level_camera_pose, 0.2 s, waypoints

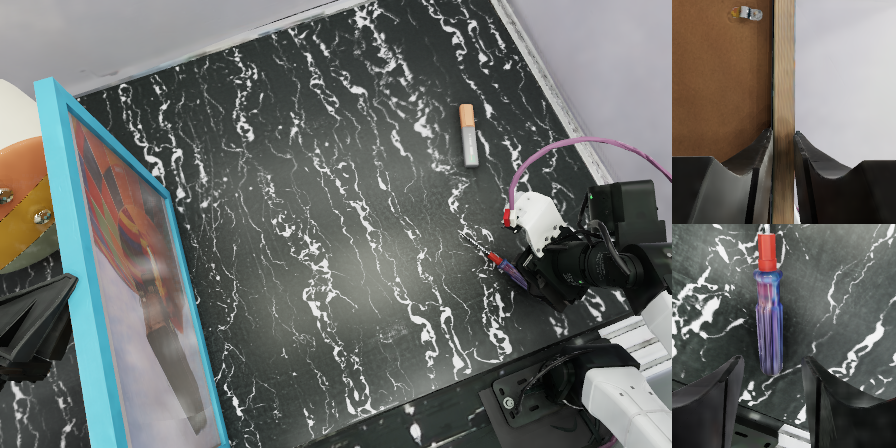R 309 705 130, -28 93 23, 64 0 77, 43. L -254 428 69, 36 1 93, -1 -100 2, 15. Camera 757, 0 96 29, 100 0 0
R577676282472593523564500577043 L436607267536501593499400502015

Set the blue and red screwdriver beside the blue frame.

R576680285472593524563499578044 L436607267536501593499400502000
